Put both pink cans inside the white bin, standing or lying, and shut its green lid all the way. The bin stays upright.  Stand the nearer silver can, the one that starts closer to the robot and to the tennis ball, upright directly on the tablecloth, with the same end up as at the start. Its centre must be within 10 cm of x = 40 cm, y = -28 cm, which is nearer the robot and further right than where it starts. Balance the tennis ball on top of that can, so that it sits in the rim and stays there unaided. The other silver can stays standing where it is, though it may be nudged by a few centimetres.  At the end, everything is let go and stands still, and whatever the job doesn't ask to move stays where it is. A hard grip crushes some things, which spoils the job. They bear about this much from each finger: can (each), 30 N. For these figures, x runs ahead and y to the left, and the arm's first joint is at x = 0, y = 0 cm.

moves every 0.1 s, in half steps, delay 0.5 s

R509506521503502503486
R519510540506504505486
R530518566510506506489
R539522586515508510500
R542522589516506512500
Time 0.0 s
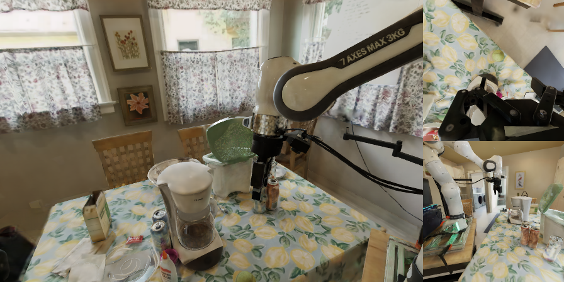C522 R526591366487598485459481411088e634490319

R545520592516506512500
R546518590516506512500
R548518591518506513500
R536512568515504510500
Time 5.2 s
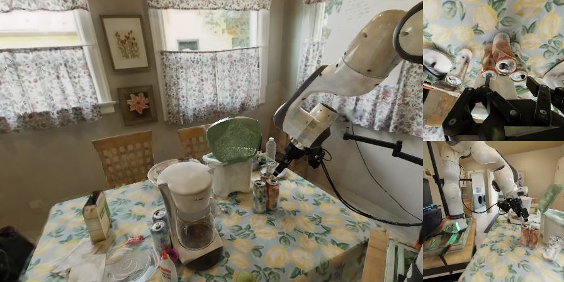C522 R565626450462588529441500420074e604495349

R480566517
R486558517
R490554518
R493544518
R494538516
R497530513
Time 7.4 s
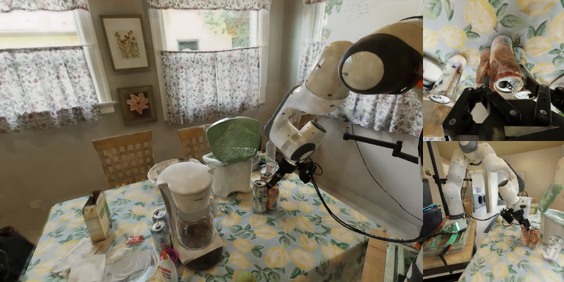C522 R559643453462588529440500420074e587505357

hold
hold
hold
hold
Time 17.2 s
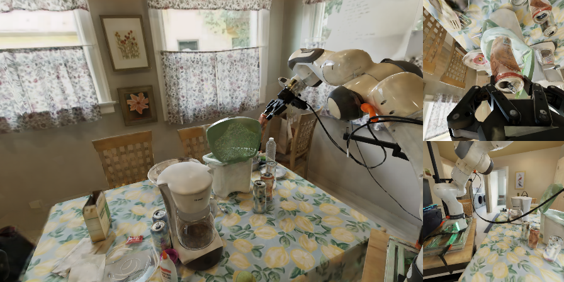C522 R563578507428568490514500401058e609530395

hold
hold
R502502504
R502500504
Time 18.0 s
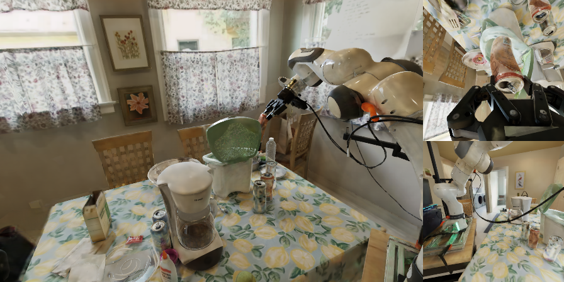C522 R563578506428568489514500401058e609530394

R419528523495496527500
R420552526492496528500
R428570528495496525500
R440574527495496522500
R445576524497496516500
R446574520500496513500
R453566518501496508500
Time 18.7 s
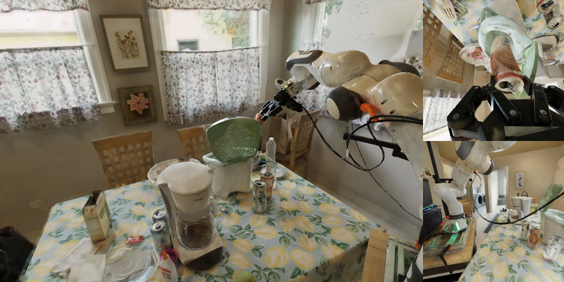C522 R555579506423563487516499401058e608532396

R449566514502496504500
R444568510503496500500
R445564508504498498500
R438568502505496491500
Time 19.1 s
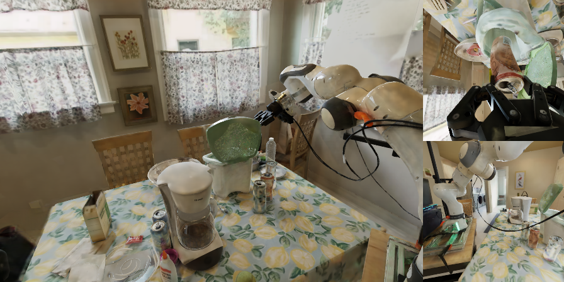C522 R546591506419556483518497402058e607540399

R434570496506494487500
R436570492506492484500
R436572485507488480500
R440574480507486477500
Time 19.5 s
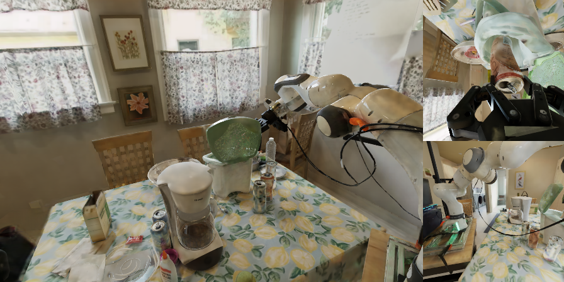C522 R539601506419556482520497402058e605546401

R455564485505488478500
R466560481505486478500
R474560478504482477500
R483552480504482477500
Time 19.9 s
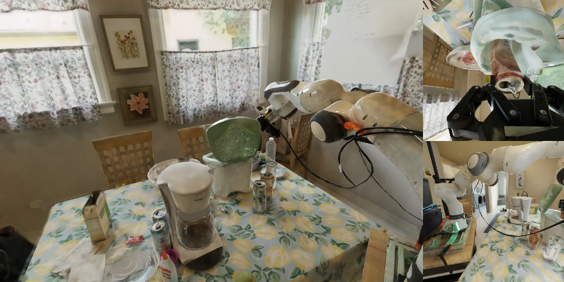C522 R530611504423561480523497403058e599549400

R487548481503482481500
R493534486500488487500
R499522492498492490500
R504514495497496495500
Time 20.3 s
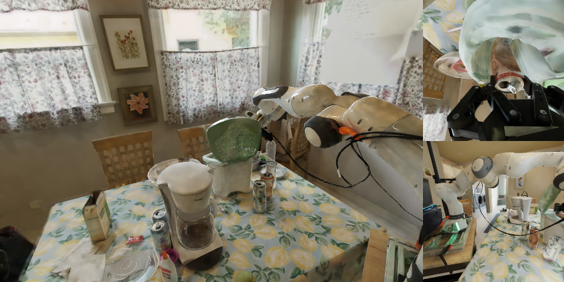C522 R523619499431569476530497405058e594552399

R504508498495496496500
R503508497495496496507
R503508497494498498507
R500506500496498499506
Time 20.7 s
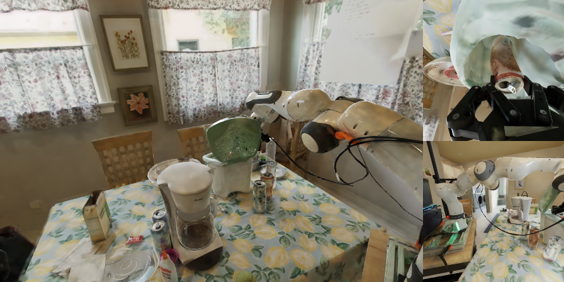C522 R520624496439575474537498407058e592555399

R496496505
R493470520503506508500e509500502
R493448533504514514500e508476499
R505424546502522525500
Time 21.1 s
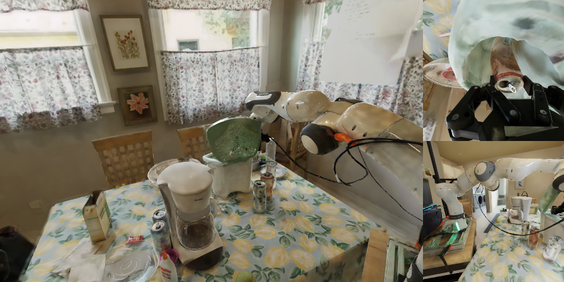C522 R521626495441576473538496408062e592557400

R519408558501528533500
R540390561499528538500
R558380555496526541500
R560380541497520537500
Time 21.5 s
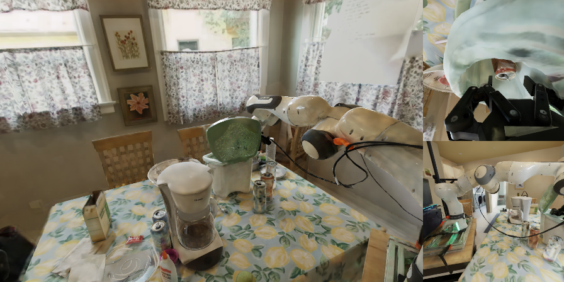C522 R523629495441575471537493407065e594561401

R554382523495514533500
R534398506498508524500
R515414495499504520500
R495438490501502514500
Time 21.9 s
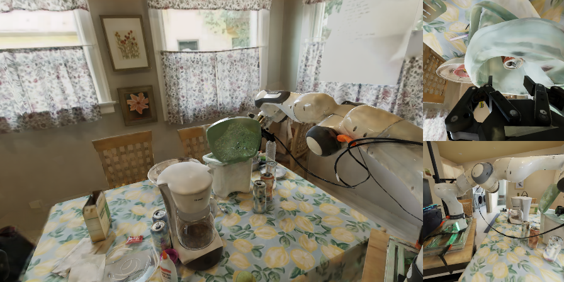C522 R528620503430568477528496404065e599559402

R482454487501500511500
R478466486499500510500
R479470487499500510500
R481470489501502508500
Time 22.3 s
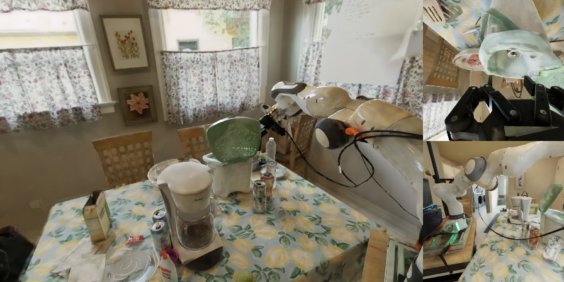C522 R539609509422559482520497402065e606556404

R482470490501502508500
R488476490502502507500
R495488493
R502506494
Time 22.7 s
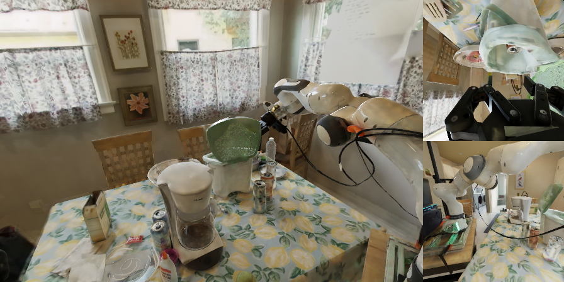C522 R541605510420557482520497402065e608554404

R507522498
R508534499496504499500
R508534499
R506524502
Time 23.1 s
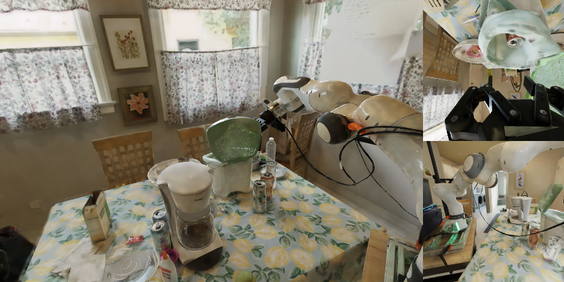C522 R538599509418555482521499402065e607552403

R502510504
R499500504
R499496504
R499496504
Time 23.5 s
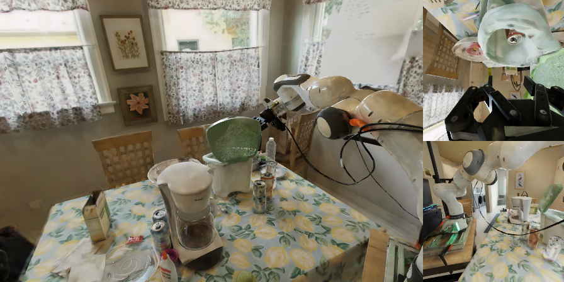C522 R538599508418554482520499402065e606548402

R499496504
R499498504
R499498504
hold
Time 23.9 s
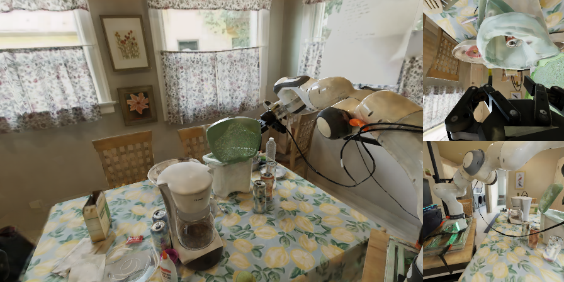C522 R539601508418554482520498402065e606548402

R500504503
R502506501
R503506503
R504506501
R504502501
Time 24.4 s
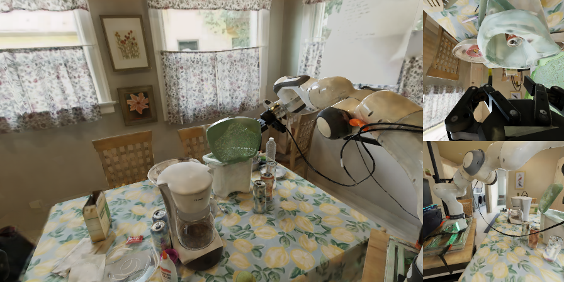C522 R539600508418554483520499402065e606548402

hold
hold
hold
hold
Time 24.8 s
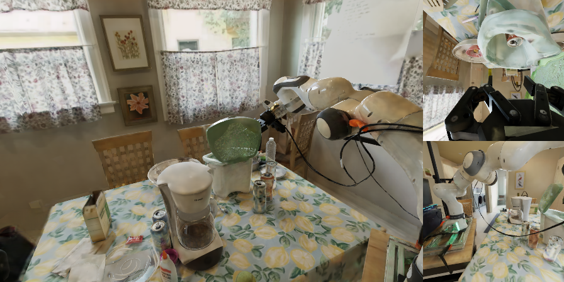C522 R538601508418554483520499402065e606548402

hold
hold
R516516500498504496510
R534530503499510492510
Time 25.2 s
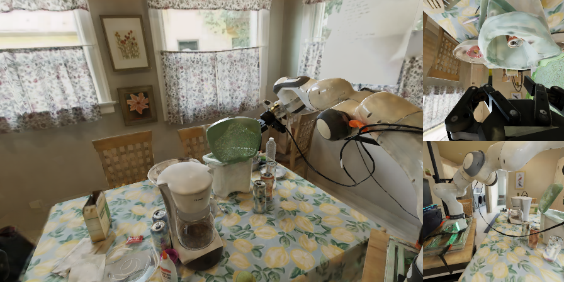C522 R539601509418554483519498402065e606549402

R555548497500518484507
R570560489501526480500
R569554475501526480500
R565544445503526479500
R565536421503528479500
R564534402504528477500
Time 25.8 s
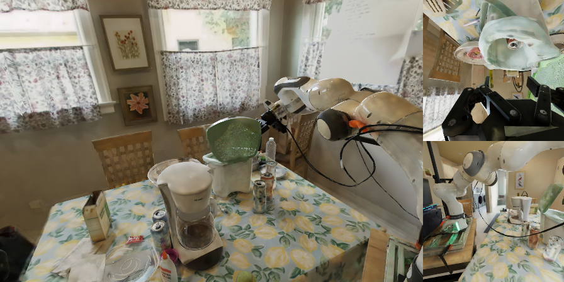C522 R541603510418556484517498402075e606548402

R556530380503528479500
R551530364501528480500
R544530353500526479500
R534522371500518484500
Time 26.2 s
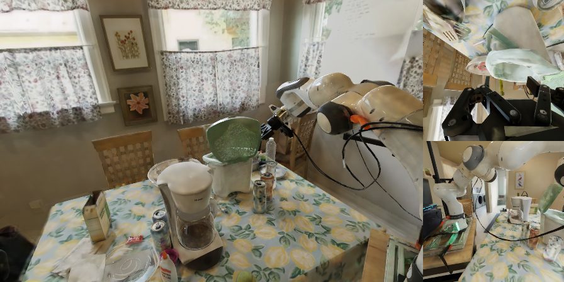C522 R549612512421562494505496400075e604542400

R528522366500518484500
R527524365500518484500
R528526360499520483500
R520520375499516486500
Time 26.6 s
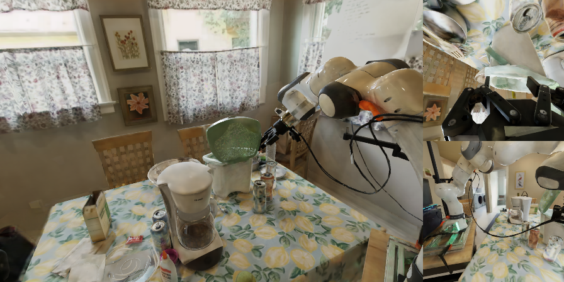C522 R558617504429570508487497401075e599525389

R515516381498516487500
R515512391498516490500
R514512398498514490500
R511510404498512493500
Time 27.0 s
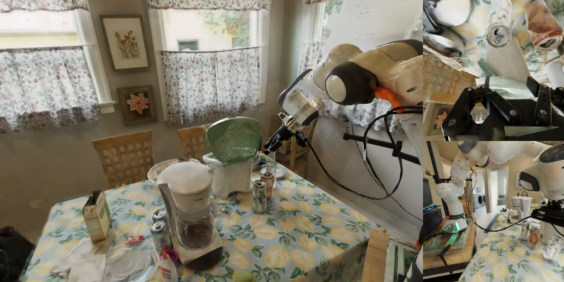C522 R561621492436575515475498403075e597515379

R511508414498510493500
R510504427498508496500
R509504434498506496500
R508504438498506496500
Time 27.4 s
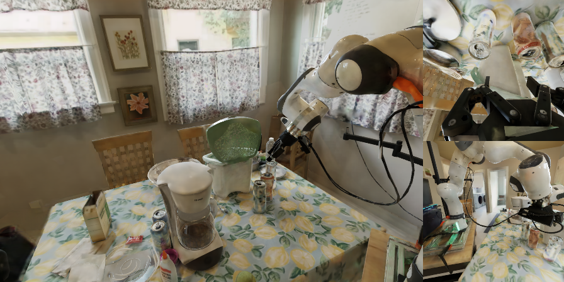C522 R563624482442579520467500406075e597508371

R507504440498506496500
R505504439498506496500
R504504440500506494500
R506504444
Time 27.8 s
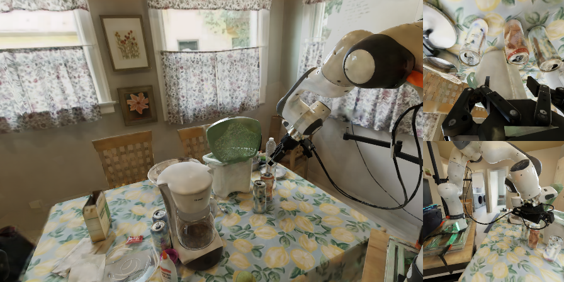C522 R563626475446581522462500407075e598504366

R505502449
R505500454
R507500458
R506500460
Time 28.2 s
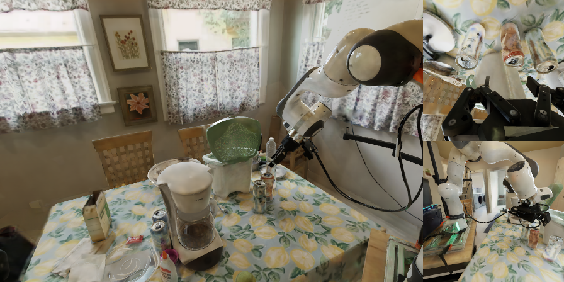C522 R564627472447582523459500409075e598503364

R506500460
R503500463
R503502469
R505504478
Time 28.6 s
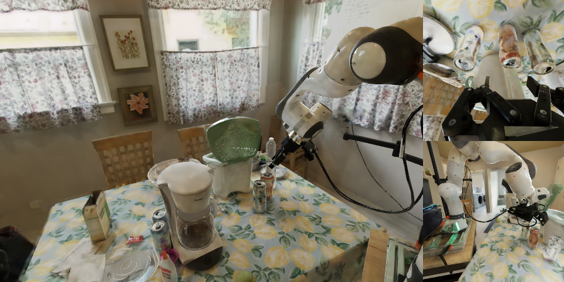C522 R564627471449582524458500409075e598502363

R506504490
R506504500
R503504505
R501502508
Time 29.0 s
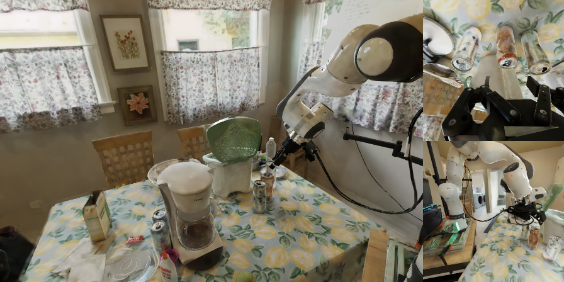C522 R563626468449583524457500410075e599501361

R499502507
R499502507
R499502507
R499502507
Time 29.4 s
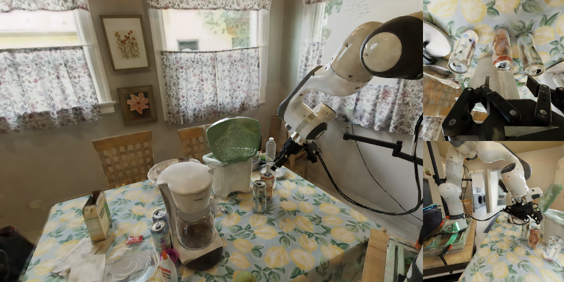C522 R564627465449583524457500410075e601500360

R499502507
R499502507
R498504506
R499504504
R500506503
R500506503
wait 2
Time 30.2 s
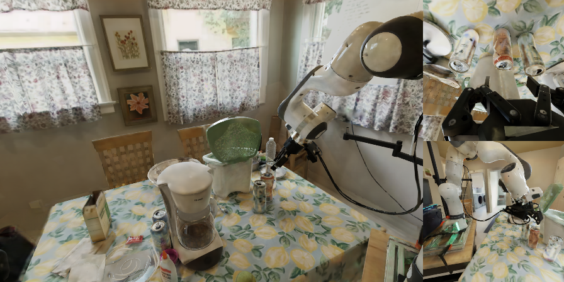C522 R564626465449583524458501409075e601500360

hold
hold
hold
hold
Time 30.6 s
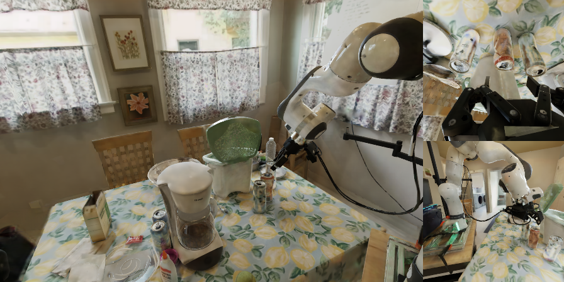C522 R564627466450583524458501409075e600500360

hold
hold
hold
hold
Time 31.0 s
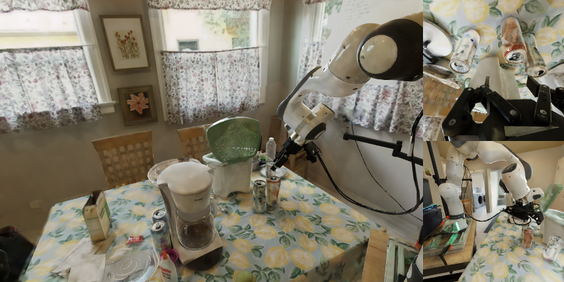C522 R564627466450583524458501409075e600500360

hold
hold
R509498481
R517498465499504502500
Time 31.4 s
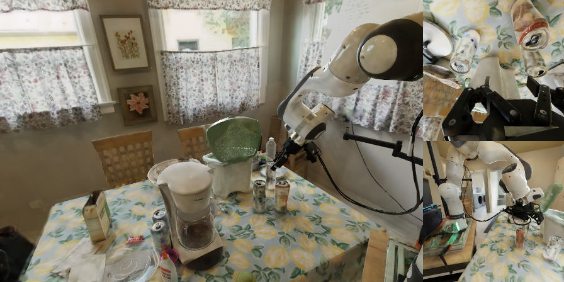C522 R564627466450583524458501409075e600500360

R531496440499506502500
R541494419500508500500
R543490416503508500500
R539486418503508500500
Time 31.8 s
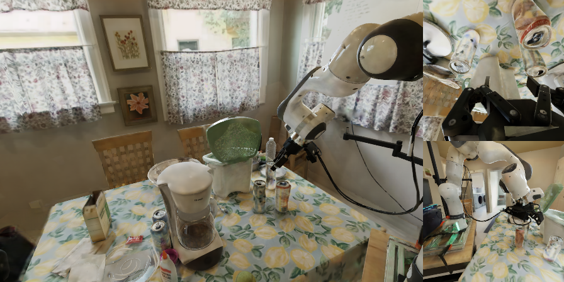C522 R564627466450583524458501409075e600500360

R534486424504506498500
R529486433504504498500
R524490441505504497500
R520490449505502497500
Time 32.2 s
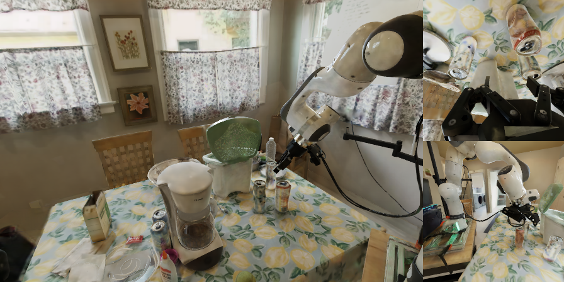C522 R568629461450583524455498411075e602499358

R515492458505502497500
R513494464
R512494465504502495500
R514496465504502495500
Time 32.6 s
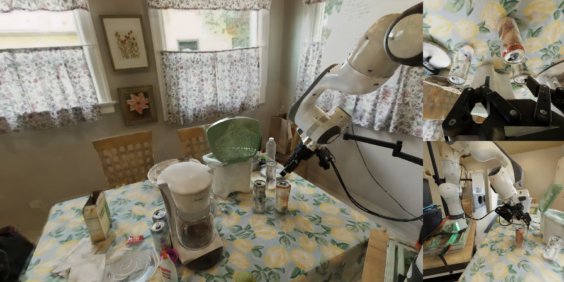C522 R572628454450583525452497412075e607496354

R514496465504502495500
R512496468504500495500
R509494474504500495500
R508494478505500494500
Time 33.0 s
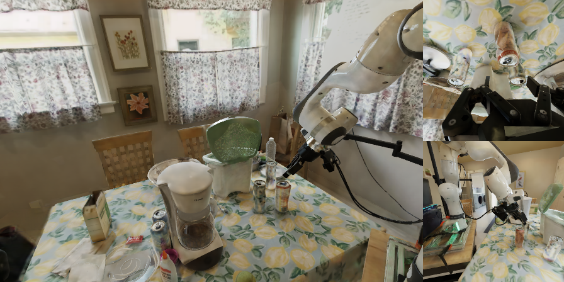C522 R574627449449582526451497413075e611494351

R507494482505500494500
R506496481505500494500
R504496483504498495500
R503496484
